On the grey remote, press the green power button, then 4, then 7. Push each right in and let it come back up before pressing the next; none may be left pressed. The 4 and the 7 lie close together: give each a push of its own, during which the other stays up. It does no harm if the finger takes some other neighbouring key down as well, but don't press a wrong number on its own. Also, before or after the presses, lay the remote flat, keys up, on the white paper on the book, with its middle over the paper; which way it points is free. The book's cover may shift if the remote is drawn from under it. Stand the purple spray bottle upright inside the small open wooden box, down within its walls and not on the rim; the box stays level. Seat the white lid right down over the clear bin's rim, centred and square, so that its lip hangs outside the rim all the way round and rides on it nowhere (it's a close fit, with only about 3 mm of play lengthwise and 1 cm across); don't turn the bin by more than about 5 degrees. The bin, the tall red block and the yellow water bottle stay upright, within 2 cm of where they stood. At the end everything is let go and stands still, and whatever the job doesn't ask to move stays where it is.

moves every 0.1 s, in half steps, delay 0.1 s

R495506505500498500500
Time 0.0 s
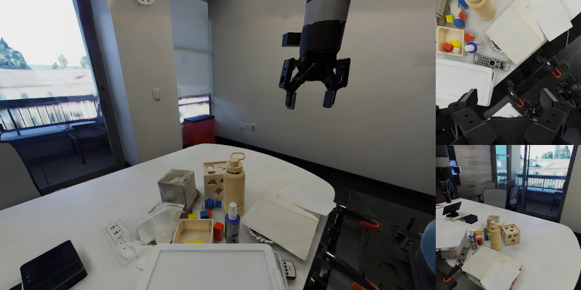C523 R552522347500600499599500514085

R481520517500490500500
R459544535500478500500
R434576552500464500500
R407612564500450500500
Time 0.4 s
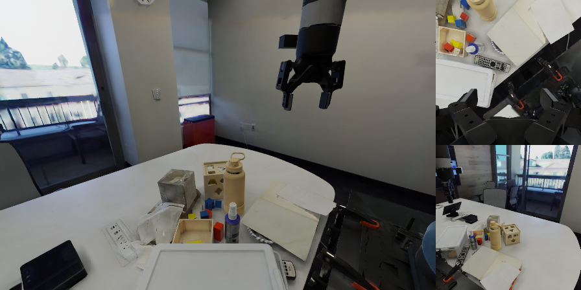C523 R550524350499600500599501517085

R384648568500438498500
R367680563500428498500
R356708551500420498500
R390668531500438498500
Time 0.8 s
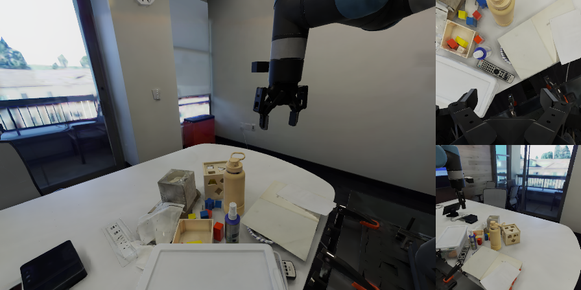C523 R537539358500600500592500540085

R391682514500436498500
R396690497500434498500
R396706483500430498500
R402710470500430498500
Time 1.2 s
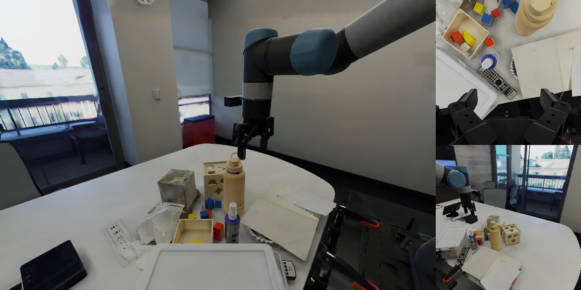C523 R523561362500600500577500564085

R416698459500434498500
R434670456500444498500
R455628461498458498500
R475586470498472498500
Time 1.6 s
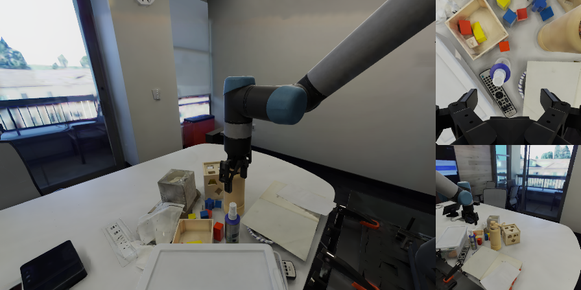C523 R512584358500600501557499582085

R488552478498484498500
R495530485498492498500
R500518490
R501510492
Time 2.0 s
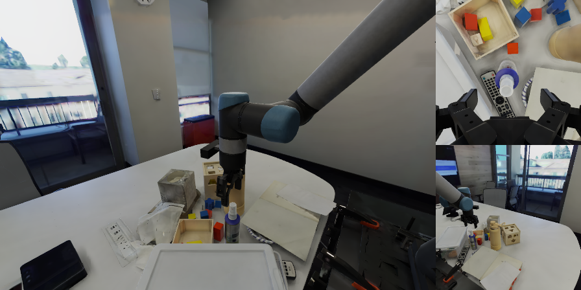C523 R509591356500600500550500587085

R503508493
R503506493
R503504495
R501502496
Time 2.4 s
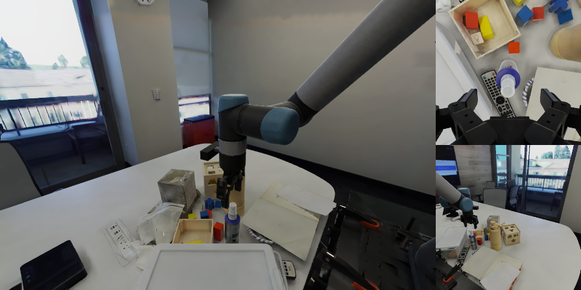C523 R509592355501600500549500587085

hold
hold
hold
hold
R500510502502500502467
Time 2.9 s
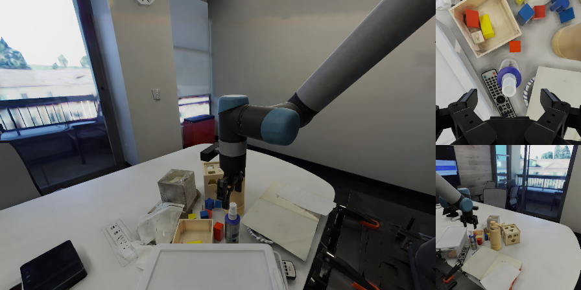C523 R509593355501600500549500587085

R500522502502500502467
R500534502502500500467
R500542500
R500546500500500500478
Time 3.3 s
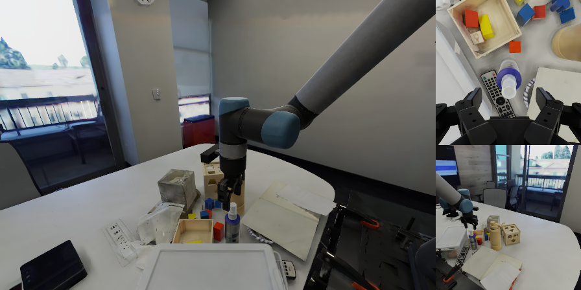C523 R509595355500600500549500587066

R500550500500500500494
R500540500
R502538500
R502534500
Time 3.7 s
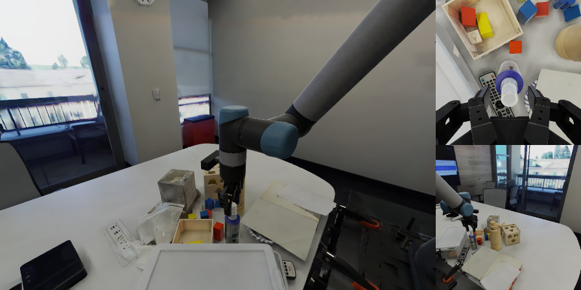C523 R509600355501600500549500587052

R502532500
R500528502
R500522502500500500460
R500518502500500500460
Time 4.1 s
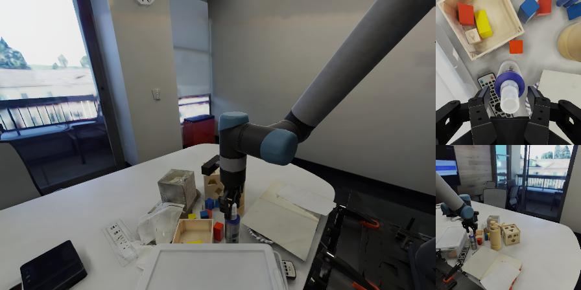C523 R509604355500600500549500587052

R500512502500500500460
R500508502
R500504502500500500460
R500502502500500500474
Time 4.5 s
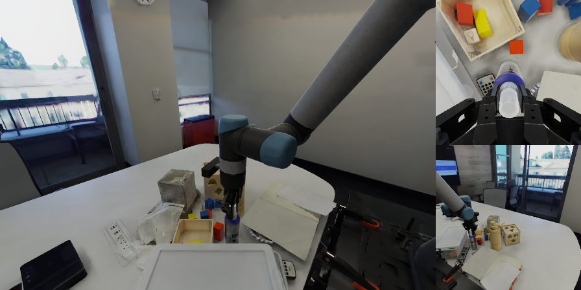C523 R509605355500600500549500587026

R502500502500500500474
R502500502500500500474
R502494500
R502488500
R502476500
R502464502
R500456502
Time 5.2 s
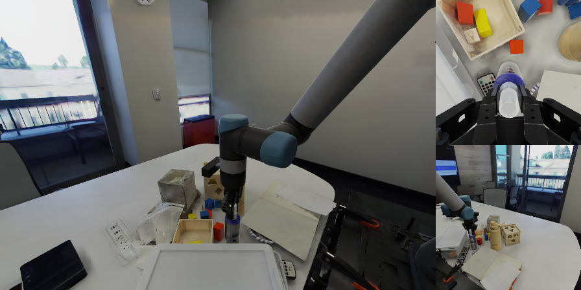C523 R510605355501600500549500587026

R499450504
R497446505
R497444505
R497442505
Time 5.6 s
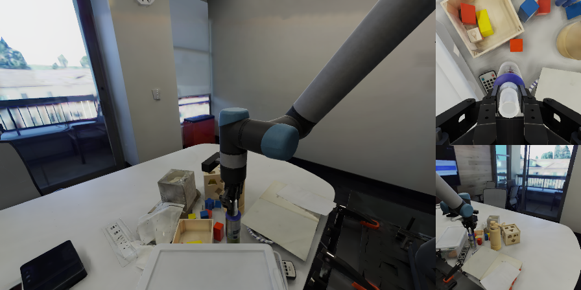C523 R510600354501600500549500587026

R497440505
R497440507
R497440507
R497440507
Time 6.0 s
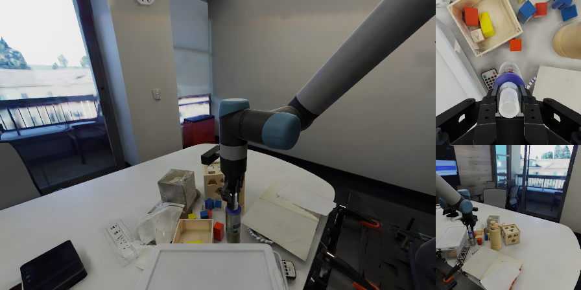C523 R510594354501600500549500587026

R497440505
R497454505
R497466505
R497476505
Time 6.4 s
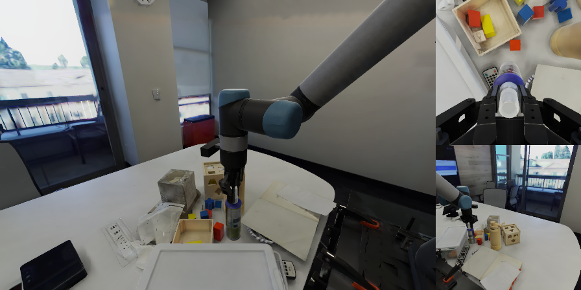C523 R510588354501600500549500587026

R497484507
R497486507
R497490505
R499492504
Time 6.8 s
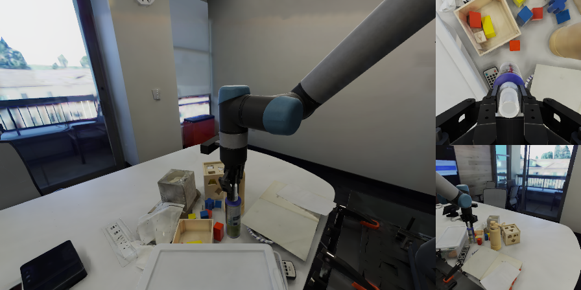C523 R510587354501600500549500587026

R498496502
hold
hold
hold
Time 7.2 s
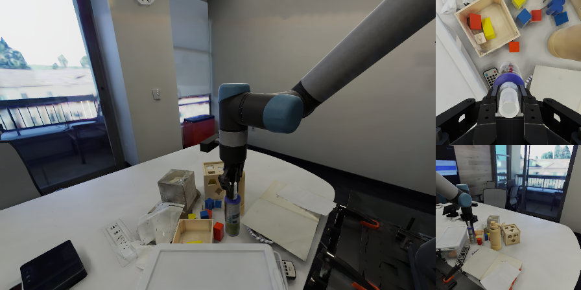C523 R509586355500600500549500587026

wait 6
R487502508500494500490
R449500525500480500490
R402500547500460500490
R360500560500444500490
R340504563500436500490
R357504553500442498490
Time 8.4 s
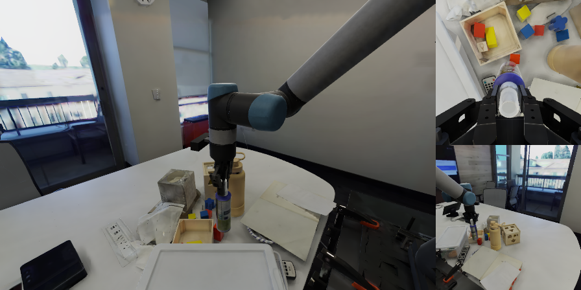C523 R500586360500600501537499593026

R394506534500458498490
R434504517500474498490
R465502506500486500490
R482502501500492500490
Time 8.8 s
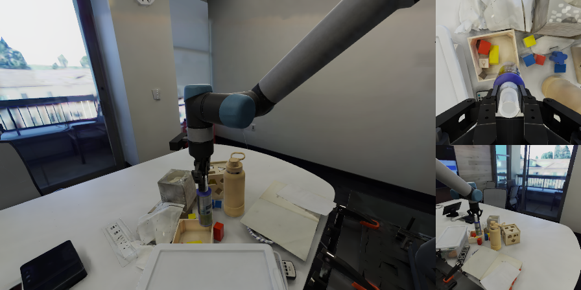C523 R486586365500600501519499598026

R492502499
R495502497
R497500496
hold
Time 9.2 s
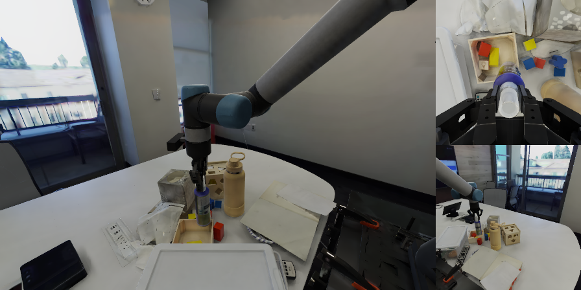C523 R485586366500600501516499599026

hold
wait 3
R500512500
R500524500
R500536502
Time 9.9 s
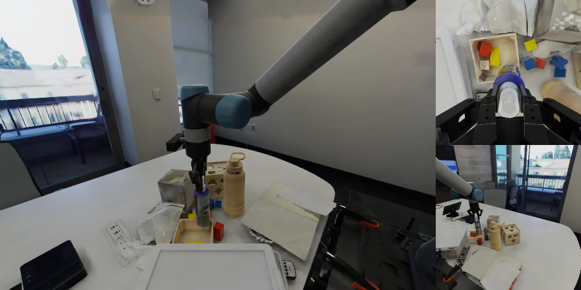C523 R484587365500600501516499599026

R502544500
R502544500
R502546500
R502548500
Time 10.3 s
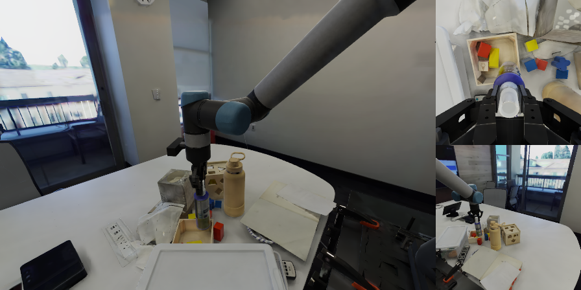C523 R484591365500600501516499599026

R502550500
R502552500
R502548500
R502546500
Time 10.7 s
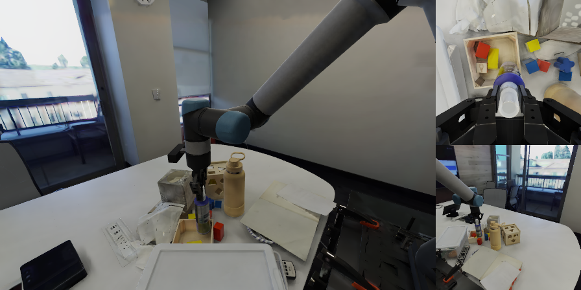C523 R484596365500600501516499599026

R502544500
R502538500
R502534500
R504528499
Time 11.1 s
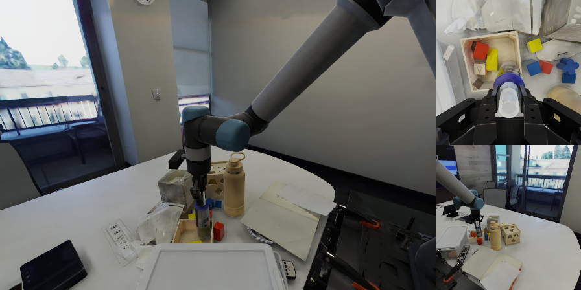C523 R484601365500600501516499599026

R504522499
R504516499
R502512500
R502510500498500500538
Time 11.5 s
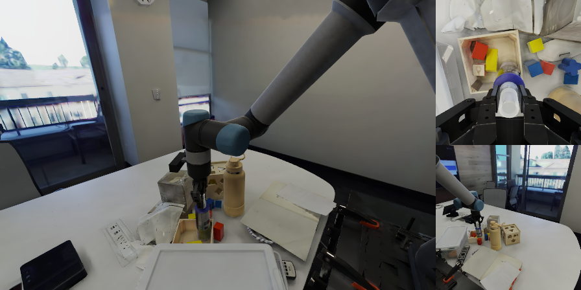C523 R484603365500600501516499599026

R502506500498500500538
R502506500500500500538
R502502500500500500538
R502498502500500500533
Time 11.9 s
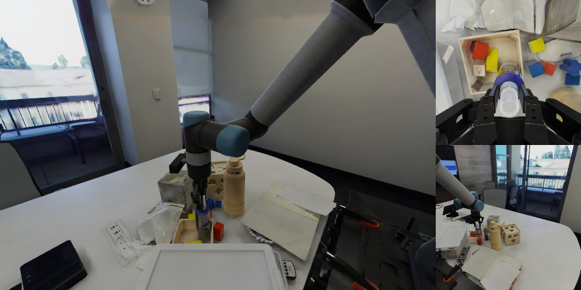C523 R484604365500600500516500599038

R502494502500500498517
R502482502
R502470502
R500458502
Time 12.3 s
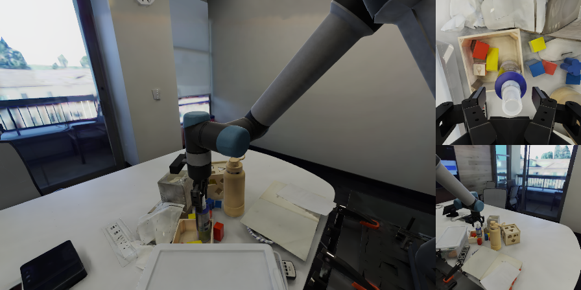C523 R485604365501600500516500599063

R498448502
R497444505
R497440505
R497440505
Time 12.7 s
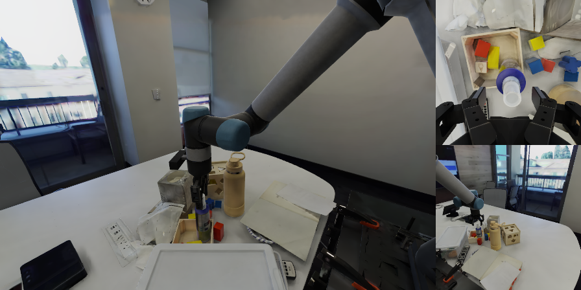C523 R485600365501600499516500599063

R497438505
R497448505
R497460505
R497470505
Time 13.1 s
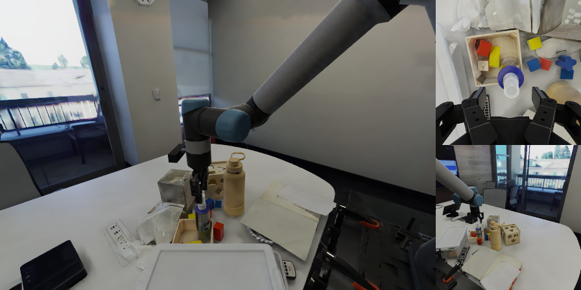C523 R485595365501600499516500599063

R497478505
R497484505
R496486503
R498492502
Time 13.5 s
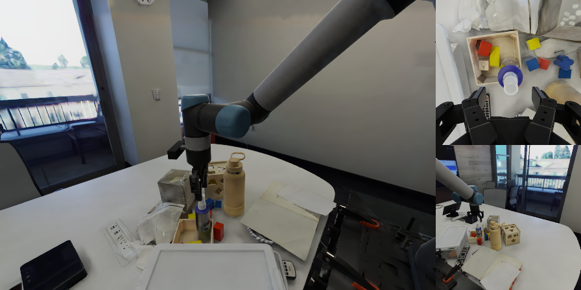C523 R485592365501600500516500599063

R498496502
hold
hold
hold
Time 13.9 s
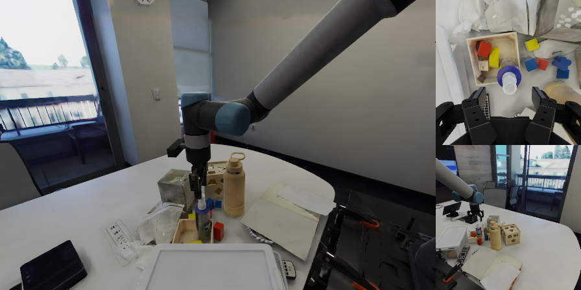C523 R484591365501600500516500599063

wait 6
R510510498
R535526500500500502500
R575552500499500504500
R621576496
R664594485499498508500
R701604468500498510500
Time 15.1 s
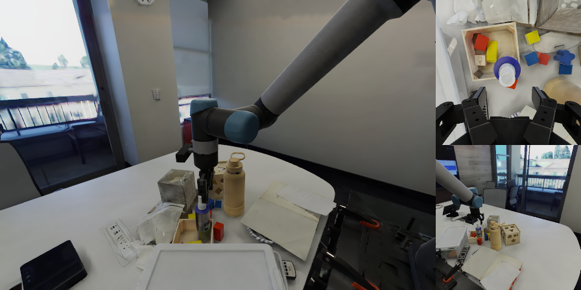C523 R492597365500600500516500599063

R726602444500498512500
R680574447501498508500
R682562427502498510500
R679548409503498508500
